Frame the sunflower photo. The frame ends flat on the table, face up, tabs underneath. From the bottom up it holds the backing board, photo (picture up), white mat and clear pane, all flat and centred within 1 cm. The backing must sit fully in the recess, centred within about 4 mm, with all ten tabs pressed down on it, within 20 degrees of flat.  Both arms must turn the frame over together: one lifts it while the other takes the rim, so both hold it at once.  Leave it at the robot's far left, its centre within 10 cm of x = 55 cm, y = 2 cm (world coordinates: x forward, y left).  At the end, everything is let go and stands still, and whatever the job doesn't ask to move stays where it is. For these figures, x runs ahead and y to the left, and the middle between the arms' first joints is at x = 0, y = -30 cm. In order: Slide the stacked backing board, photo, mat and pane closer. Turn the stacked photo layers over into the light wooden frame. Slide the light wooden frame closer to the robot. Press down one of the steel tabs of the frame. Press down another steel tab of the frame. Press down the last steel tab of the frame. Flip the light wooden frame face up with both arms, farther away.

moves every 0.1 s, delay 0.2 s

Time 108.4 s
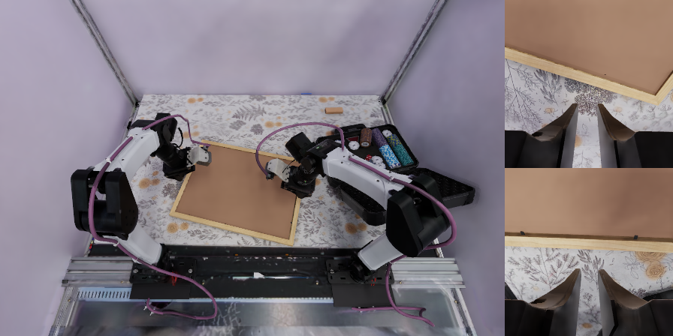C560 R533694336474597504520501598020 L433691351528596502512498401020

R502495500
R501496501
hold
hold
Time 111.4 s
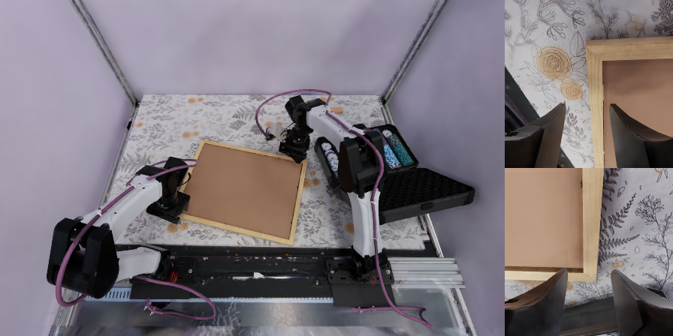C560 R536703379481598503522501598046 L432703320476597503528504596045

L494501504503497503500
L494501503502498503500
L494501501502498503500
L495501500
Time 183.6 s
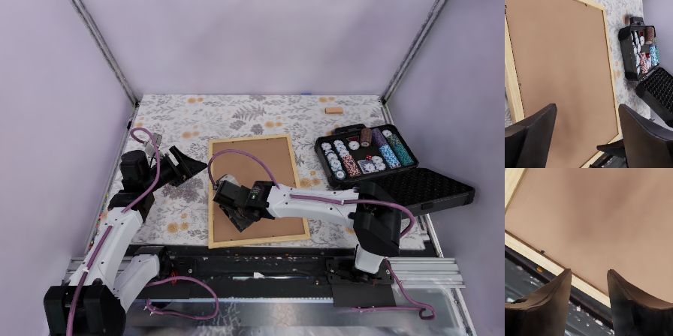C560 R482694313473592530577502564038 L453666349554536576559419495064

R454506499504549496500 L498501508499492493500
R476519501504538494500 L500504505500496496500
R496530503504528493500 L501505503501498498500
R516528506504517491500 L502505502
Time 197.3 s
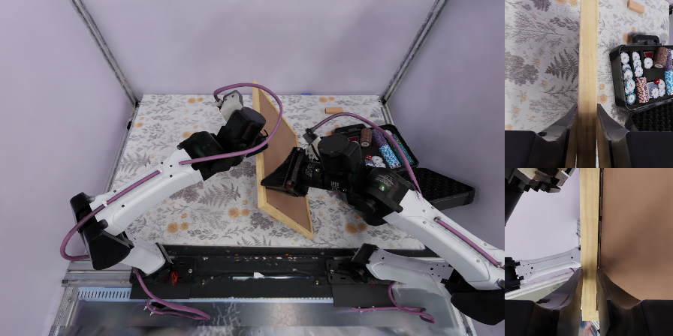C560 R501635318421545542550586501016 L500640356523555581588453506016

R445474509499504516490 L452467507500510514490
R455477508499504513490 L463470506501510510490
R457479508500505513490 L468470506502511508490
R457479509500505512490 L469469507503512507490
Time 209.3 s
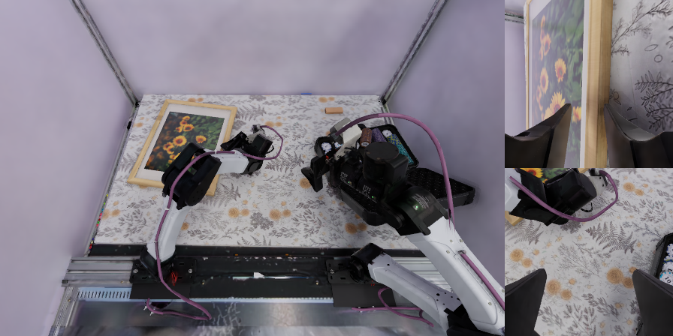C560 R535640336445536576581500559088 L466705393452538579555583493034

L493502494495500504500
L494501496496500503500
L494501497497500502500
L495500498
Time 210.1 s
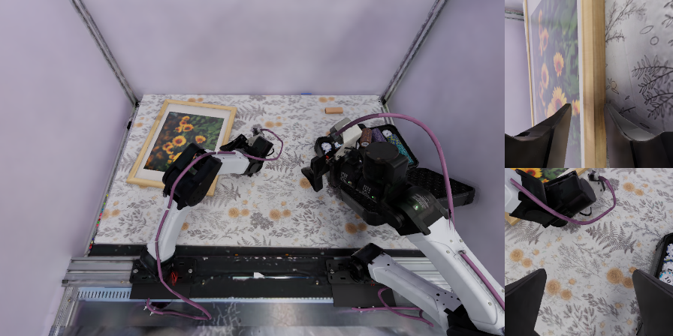C560 R535640336446536576581500559088 L465706391451540577552585489034

hold
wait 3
L515487495501499499500
L532475491501499497500
L534469488504496484507
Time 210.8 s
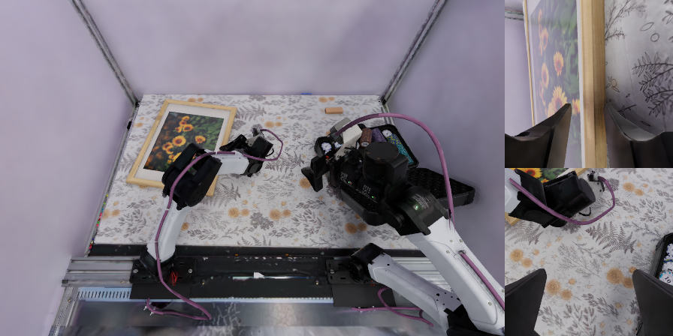C560 R535640336446536576581500559088 L465706391451541577551585488034

L532466488509493470507
L521469485511490460510
L515469486512489453506
L514473486512489450509
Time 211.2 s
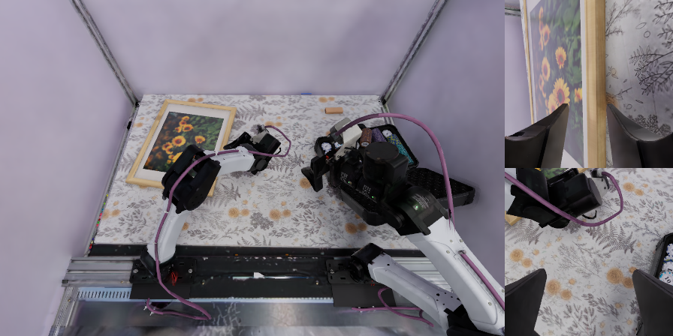C560 R535640336446536576581500559088 L471699387453545576560580490040

L513479486511489449506
L514481489510489448509
L517481490510489447506
L520478492511489446509
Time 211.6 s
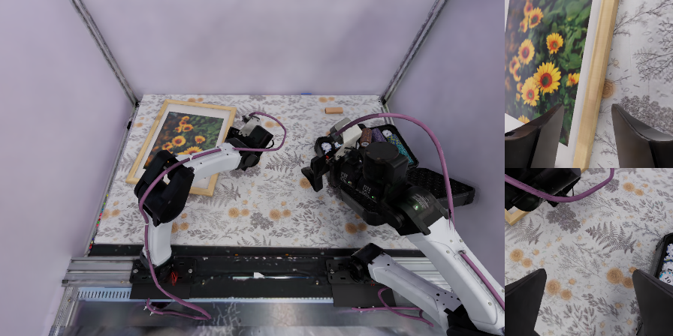C560 R535640336446536576581500559088 L471688380467555576589545506051

L523474494513489445506
L524472495513490445509
L525470496513490445505
L526468497513490445509
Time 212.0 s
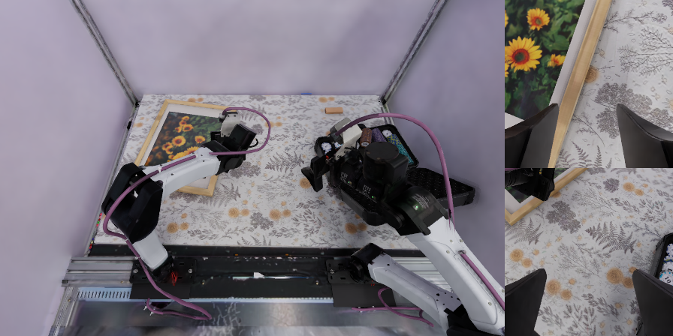C560 R535640336446536576581500559088 L471682374483560578598503519062

L526465498513490445506
L525472503511493458500
L523478508509496470500
L522484512506499481500
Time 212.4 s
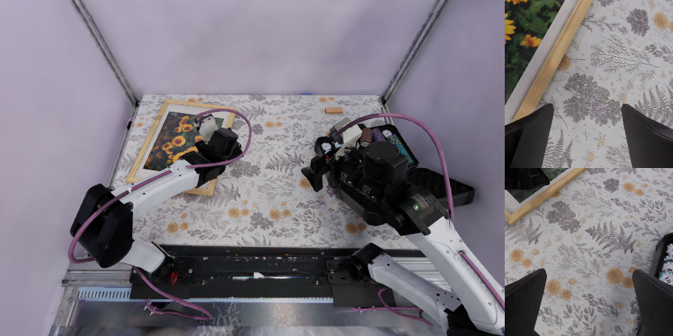C560 R535640336446536576581500559088 L472677369497557582590465527070

L518490511505501488500
L515492510504501491500
L514493510504501492500
L512494509503501493500
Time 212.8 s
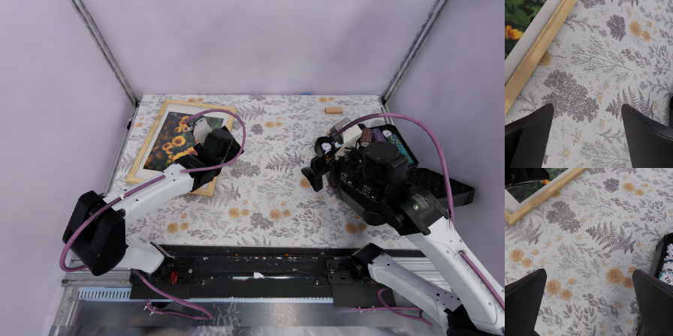C560 R535640336446536576581500559088 L474673369503554584582451528070

L509496508503501495500
L506498506
L503498504
L501498501
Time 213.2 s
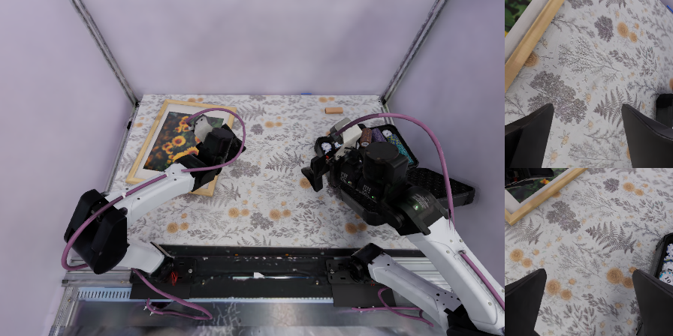C560 R535640336446536576581500559088 L477672371507552585580446527070

hold
hold
hold
hold
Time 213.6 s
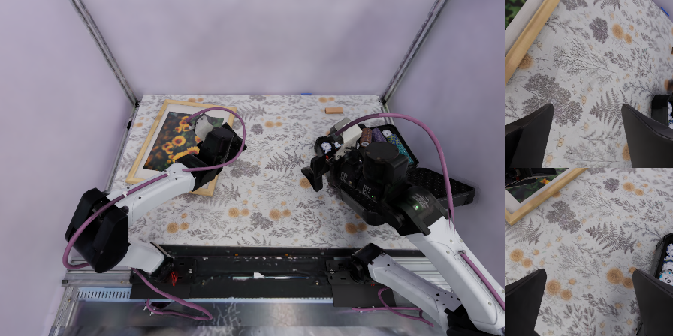C560 R535640336446536576581500559088 L478672372508551586579444526070

hold
hold
hold
hold
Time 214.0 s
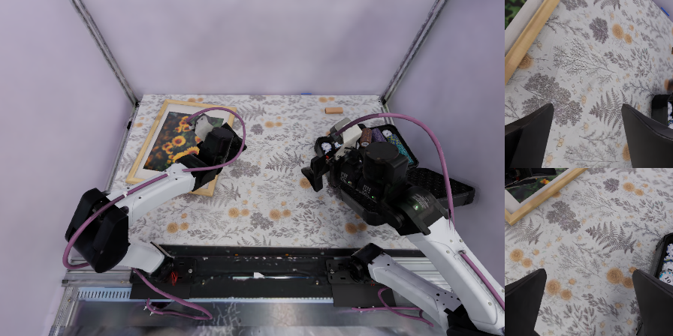C560 R535640336446536576581500559088 L478672372508551586579444526070

hold
hold
hold
hold
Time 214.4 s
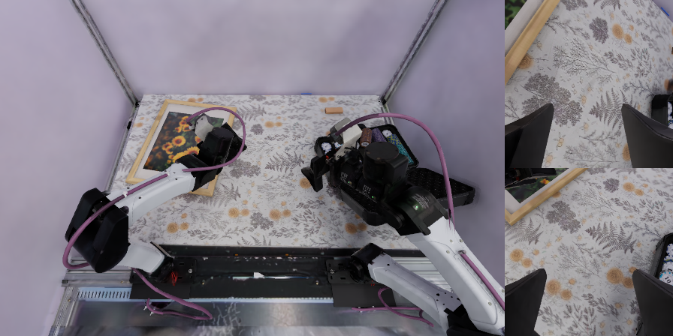C560 R535640336446536576581500559088 L478672372508551586579444526070

hold
hold
hold
hold
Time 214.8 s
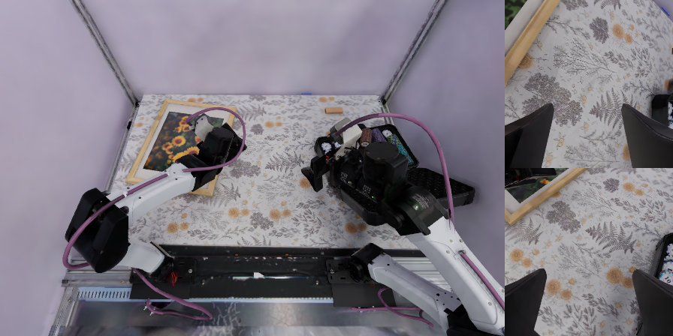C560 R535640336446536576581500559088 L477672372508551586579444526070

done
